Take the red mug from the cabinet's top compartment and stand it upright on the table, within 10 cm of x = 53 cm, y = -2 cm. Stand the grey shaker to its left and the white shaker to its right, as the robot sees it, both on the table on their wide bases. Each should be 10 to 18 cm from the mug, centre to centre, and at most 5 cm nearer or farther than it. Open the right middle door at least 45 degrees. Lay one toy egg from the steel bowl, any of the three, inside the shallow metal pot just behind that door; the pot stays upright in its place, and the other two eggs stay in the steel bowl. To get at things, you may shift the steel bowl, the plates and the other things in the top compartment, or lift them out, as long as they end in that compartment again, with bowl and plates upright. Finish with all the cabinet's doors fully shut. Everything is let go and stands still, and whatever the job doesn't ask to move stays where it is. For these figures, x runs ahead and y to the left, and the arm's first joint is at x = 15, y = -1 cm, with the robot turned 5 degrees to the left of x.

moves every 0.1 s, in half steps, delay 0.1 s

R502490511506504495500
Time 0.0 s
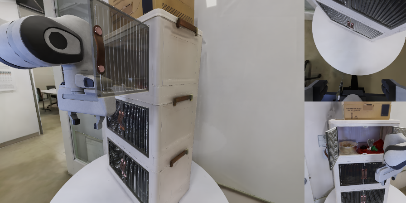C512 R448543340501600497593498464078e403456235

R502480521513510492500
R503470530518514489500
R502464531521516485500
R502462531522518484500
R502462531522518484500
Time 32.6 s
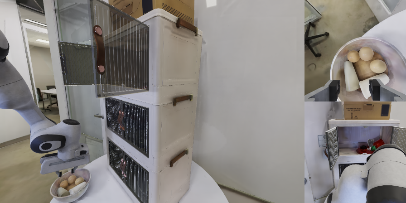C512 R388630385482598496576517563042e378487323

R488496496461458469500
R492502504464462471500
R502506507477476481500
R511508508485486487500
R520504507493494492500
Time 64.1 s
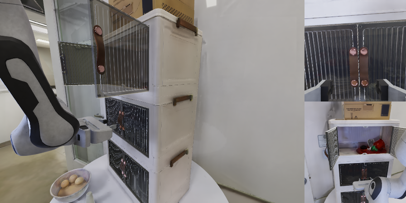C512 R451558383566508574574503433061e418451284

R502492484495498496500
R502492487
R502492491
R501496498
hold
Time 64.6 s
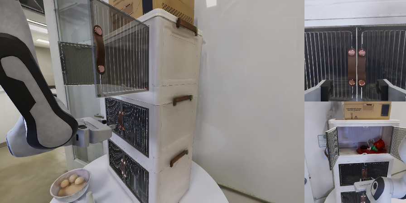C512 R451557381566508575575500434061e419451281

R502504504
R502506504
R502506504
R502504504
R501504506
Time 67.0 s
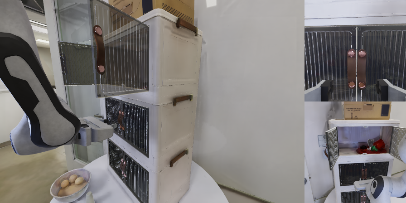C512 R453556383566508575575499434061e419451282

R536508542
R528510533
R518510526
R512506524
R512502524
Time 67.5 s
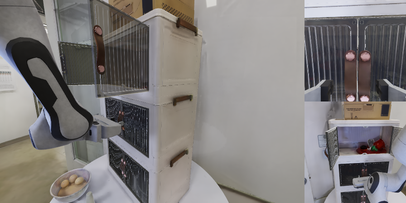C512 R459557389566508574575499434061e418452288

R506500522
R501500523
R495502521
R490502520
R489500519
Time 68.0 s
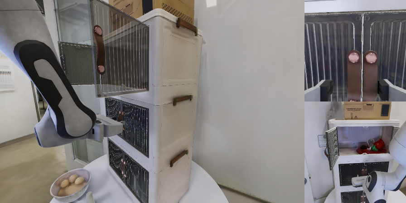C512 R459557392566508574575499434062e418453290

R483500523
R479500525
R474500528
R470500530
R470500530
R470500530
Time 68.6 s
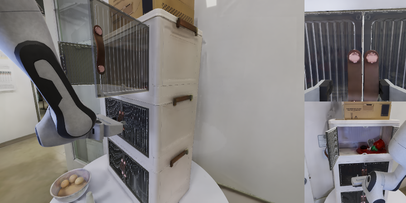C512 R459557392567508574574499433064e417453291

R471500529
R471500529
R471500529
R471500529
R471500529
R471500529
R460500518
R449500505
R438500489500494500500
R426500473500492500500
R420500461500492500500
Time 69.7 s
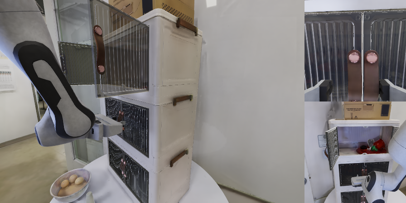C512 R459557392568508573573500432064e417453291

R417500451500490500500
R418500452497490500500
R427500461497490500500
R432500467497492500500
R437498471497492500500
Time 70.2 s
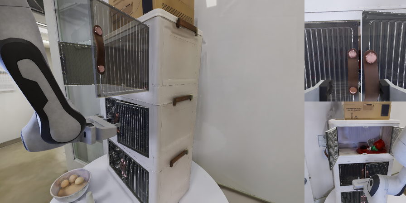C512 R455557386567508574574500432064e418452286

R439498472498492499500
R439498472498492499500
R439498472498492499500
R437498471497492500500
R441498476497492500500
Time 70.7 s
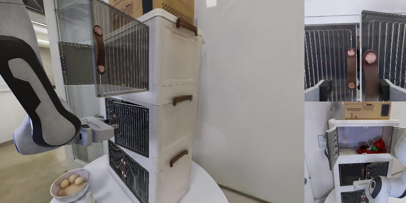C512 R453557383567507574574501433064e418451284

R443498480497492500500
R445498484498492499500
R445498487498492499500
R447498488498492499500
R447498488498492499500
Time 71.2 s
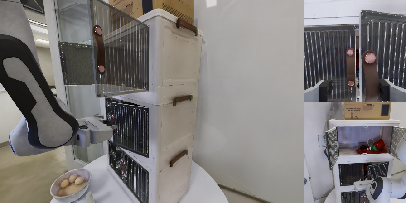C512 R452557381567508574574501433064e418451283

R446498490498492499500
R447498488498492499500
R446498490497492500500
R449498488501502496500
R453498486502510491500
R460498483505528484500
R469496485509542474500
R478496489511554468500
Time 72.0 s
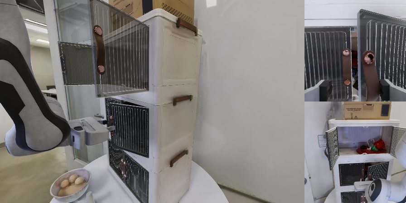C512 R452557378575505566566501425064e416452285

R487496498513562465500
R499500502511564466500
R510504500511564466500
R529504501506550472500
R544500500504538478500
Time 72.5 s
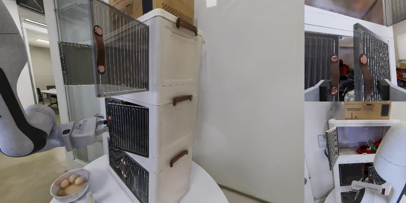C512 R451557376593487533534501406064e406458300

R546496489501526486500
R543488472502520491500
R526484455502516494500
R507482443501516496500
R485484417501520498500
